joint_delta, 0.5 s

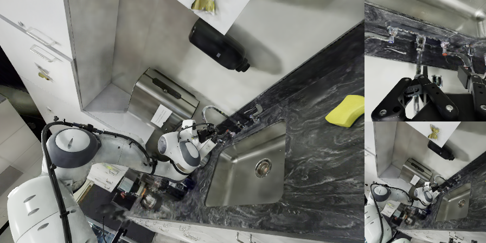R joints 25 29 -5 -127 3 205 -4, 677 230 192, 73 22 -65, -33 94 -6, 55. Camera 125 -447 484, 60 79 -13, 36 -41 -84

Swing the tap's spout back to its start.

R492530505557508480527499
